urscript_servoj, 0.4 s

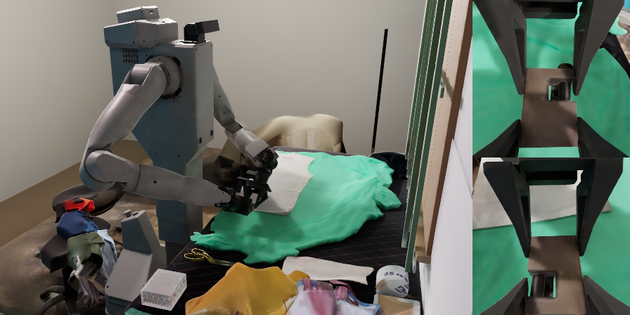R joints 0 -63 41 113 -27 -6 36, 365 -144 86, 14 82 -55, 98 -17 -1, 47. L joints 16 30 -52 -105 -2 27 56, 372 -99 83, -13 -75 -64, -99 16 1, 48. Camera 885 -1651 879, -33 88 -34, 94 35 0
servoj([0.0007, -1.1060, 0.7090, 1.9657, -0.4672, -0.1010, 0.6224]) # right
rq_move(123) # right
servoj([0.2799, 0.5209, -0.9025, -1.8270, -0.0341, 0.4647, 0.9800]) # left
rq_move(118) # left

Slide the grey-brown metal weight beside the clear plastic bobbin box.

servoj([0.0064, -1.1068, 0.7071, 1.9568, -0.4667, -0.0969, 0.6203]) # right
rq_move(249) # right
servoj([0.2832, 0.5206, -0.9042, -1.8302, -0.0323, 0.4699, 0.9794]) # left
rq_move(73) # left
